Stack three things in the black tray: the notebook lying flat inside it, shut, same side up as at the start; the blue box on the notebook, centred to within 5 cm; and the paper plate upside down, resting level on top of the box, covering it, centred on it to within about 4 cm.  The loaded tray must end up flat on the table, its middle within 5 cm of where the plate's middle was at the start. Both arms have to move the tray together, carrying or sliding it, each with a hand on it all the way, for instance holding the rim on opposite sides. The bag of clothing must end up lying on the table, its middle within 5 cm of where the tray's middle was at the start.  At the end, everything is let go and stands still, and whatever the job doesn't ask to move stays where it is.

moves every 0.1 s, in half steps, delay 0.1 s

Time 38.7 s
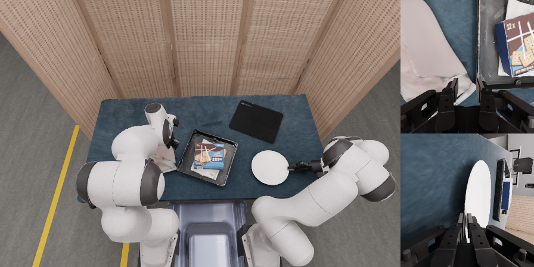C559 R621802371412546510454411508005e624674319 L459775390511599495593488466029e448643299

R484400500509506518495
R488394501507508519495
R492408502506508517496
R493424504505508513496
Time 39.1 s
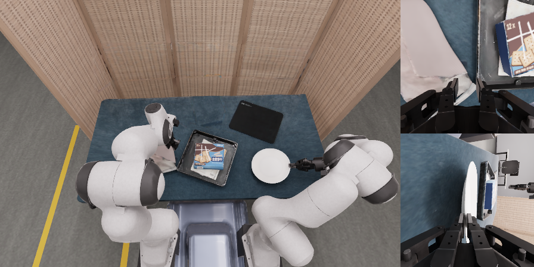C559 R619789370408537511463407506005e622671317 L459775390511599495593488466029e448643299

R493450506504508507496
R491470506503506503496
R491480506502506501496
R491484506502506501496
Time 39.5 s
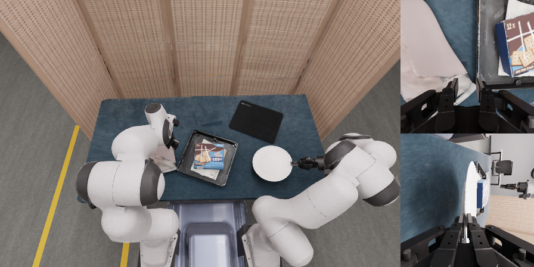C559 R619785370407534511466406505005e622669315 L459775390511599495593488466029e448643299

R491486506502506501496
R492486508502506501496
R493488504
R494490501
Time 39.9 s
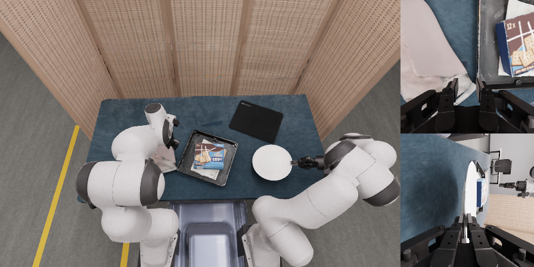C559 R619784371407533513467406505005e621669315 L459776390511599495593488466029e448643299

R493494498
R495496497
hold
hold
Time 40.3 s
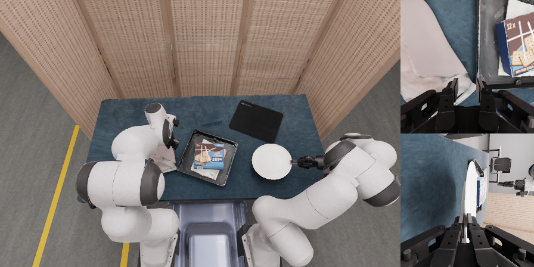C559 R618782371407533514467406505005e621668315 L459776390511599495593488466029e448643299

R502504500
R504506501
R504506501
R504506501
R504506501
R504506501
R502504500
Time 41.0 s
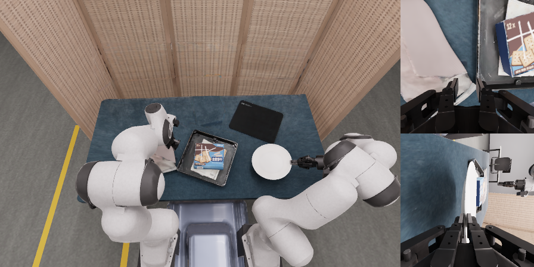C559 R618783371407534514467406505004e620667314 L459775390511599495593488466029e448643299

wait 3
R492498502510496499496
R486492503523494500496
R467478508553486499496
R448464513578478499496
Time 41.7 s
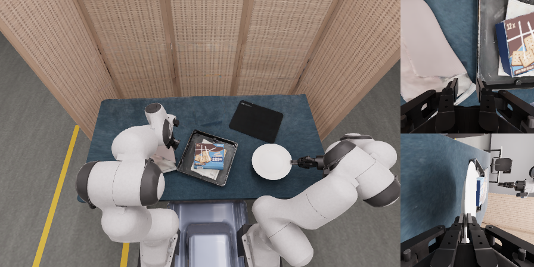C559 R618783371407533515466406496004e620667314 L459776390511599495593488466029e448643299

R431448513599472500496
R423438513611468499496
R420430510617466497496
R420428508619466499496
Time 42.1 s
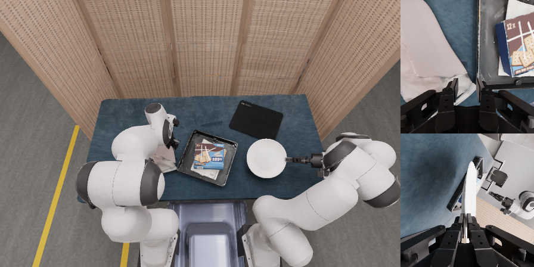C559 R608777375405525516470422445004e619665313 L459776390511599495593488466029e448643299

R418428509621466498496
R415432507621466498496
R407440509621468496496
R400446511621470496496
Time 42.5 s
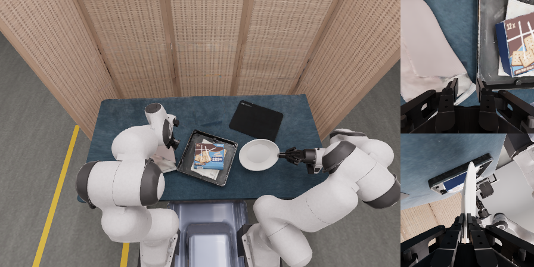C559 R596770378402518513482469406004e616663312 L459776390511599495593488466029e448643299

R388456514623474496496
R378464516622478494496
R367478519624482491496
R356488520623484489496
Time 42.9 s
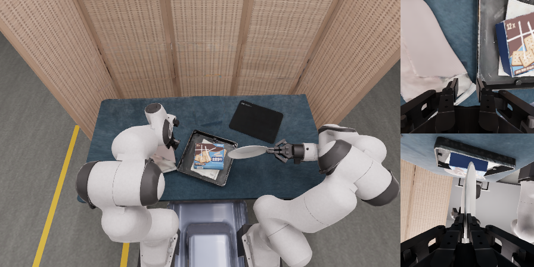C559 R579765382401512511493531405004e612660313 L459776390511599495593488466029e448643299

R351496521623484487496
R348500520623486487496
R355506520616484487496
R363514520611484488496
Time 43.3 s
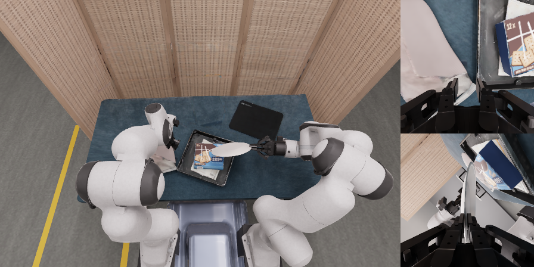C559 R557765387401509511501580440004e607659316 L459776390511599495593488466029e448643299

R377526519598484489496
R386536521589482492496
R408548519569484495496
R424556519555486498496
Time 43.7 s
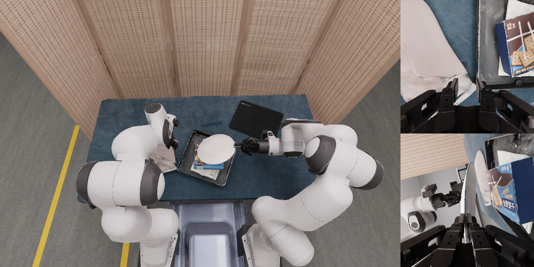C559 R539769389401512506511598482004e605660321 L459776390511599495593488466029e448643299

R450556521537490501496
R469554524526494504496
R485552522517496502514
R497552519513498501500
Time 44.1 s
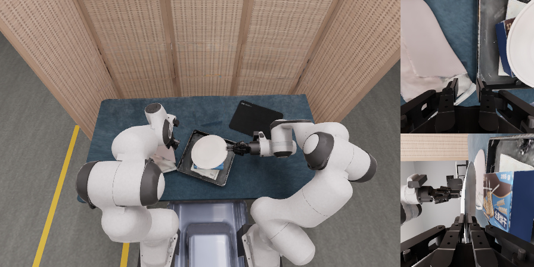C559 R533777390401513505513599495005e607666326 L459776390511599495593488466029e448643299

R503552514509496494506
R507552511507496486500
R504552509505494478500
R502550508505492472506
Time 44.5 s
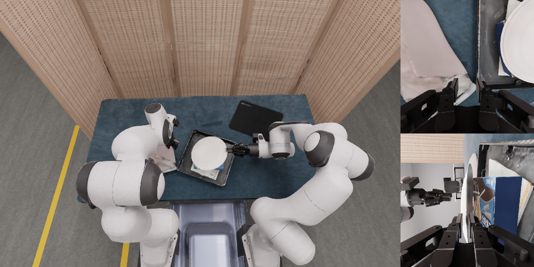C559 R534785391402518507518598496011e609669329 L459776390511599495593488466029e448643299

R499546504505490470511
R500542502505490470509
R502530501504492474506
R504520501503492479500
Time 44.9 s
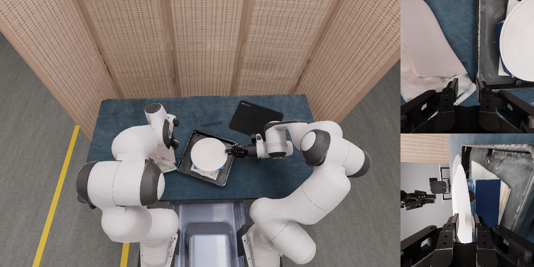C559 R534792392405531506531595496022e606669331 L459776390511599495593488466029e448643299

R504508499503492487500
R503502497502494491500
R503498495500494494500
R503498495501494496500
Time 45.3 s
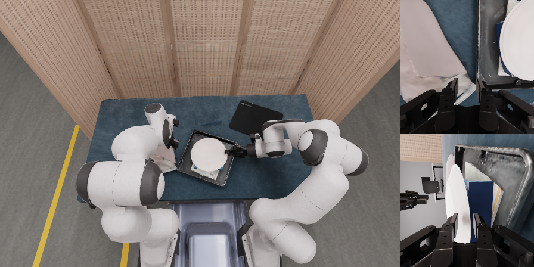C559 R535794392406534506534594497024e605668331 L459776390511599495593488466029e448643299

R501496496501494496500
R500496494501494496500
R499496496501494496500
R499496496501494496500
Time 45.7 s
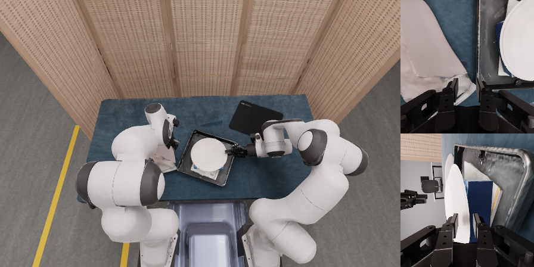C559 R535794392407536505535593498024e604668331 L459776390511599495593488466029e448643299

R499498496
hold
hold
hold
